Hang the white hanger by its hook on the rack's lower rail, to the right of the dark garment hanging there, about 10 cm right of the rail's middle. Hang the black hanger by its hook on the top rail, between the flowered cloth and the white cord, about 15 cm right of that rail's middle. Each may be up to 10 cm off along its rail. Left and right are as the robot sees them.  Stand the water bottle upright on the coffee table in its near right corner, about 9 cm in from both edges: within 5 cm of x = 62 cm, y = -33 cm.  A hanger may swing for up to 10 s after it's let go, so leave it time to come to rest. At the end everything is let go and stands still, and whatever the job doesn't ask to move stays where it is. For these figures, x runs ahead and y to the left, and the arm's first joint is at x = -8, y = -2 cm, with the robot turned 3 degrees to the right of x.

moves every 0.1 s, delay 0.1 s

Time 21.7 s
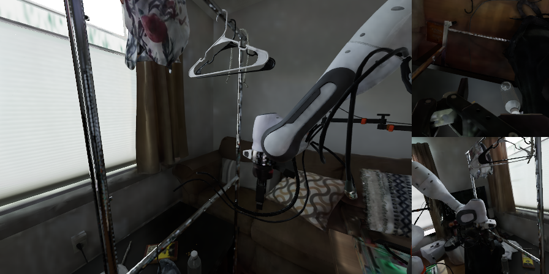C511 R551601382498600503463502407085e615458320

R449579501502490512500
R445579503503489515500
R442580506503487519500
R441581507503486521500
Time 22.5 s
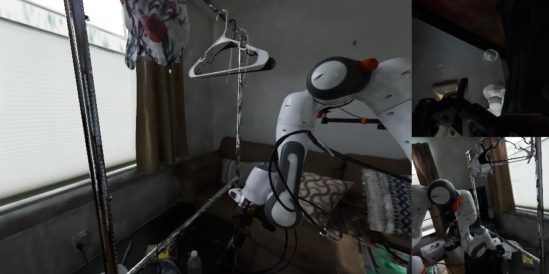C511 R522643383460591503491500400085e594492366

R448558513501485526500
R451549512500487524500
R459535510499490520500
R465524510500493516500e537572530
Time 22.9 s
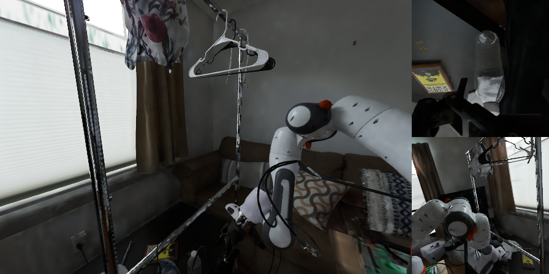C511 R511659385441581495506499400085e597517382

R475512508500496511500
R482505504500497507500
R488501501500498503500
R492499499e500504500
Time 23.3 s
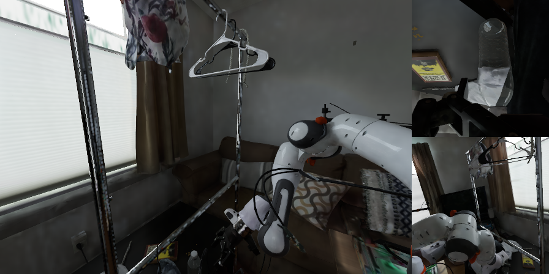C511 R506663387434575495508500400085e604531388

R494498498
R495498497
R497499498
R498499498
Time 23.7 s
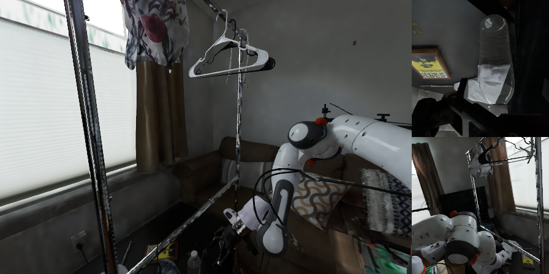C511 R504662387434575494510501400085e604531388

hold
hold
hold
hold
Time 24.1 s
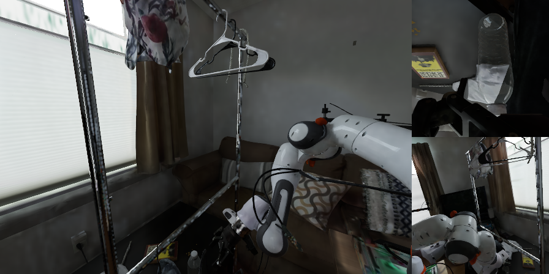C511 R504662386434575493510500401085e604531388

hold
R502500501
R502500501
R493505500501500501500
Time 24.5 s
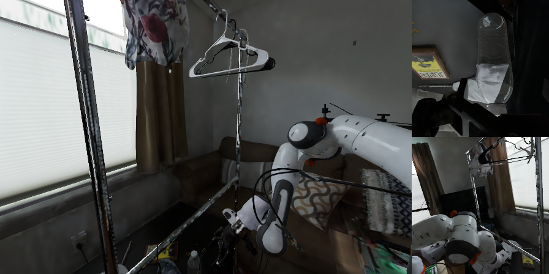C511 R504662386434575493510500400085e603532388

R485510500
R473517499500500502500
R465524498500500503500e489540496
R459528497499500505500
R456529498499501506500
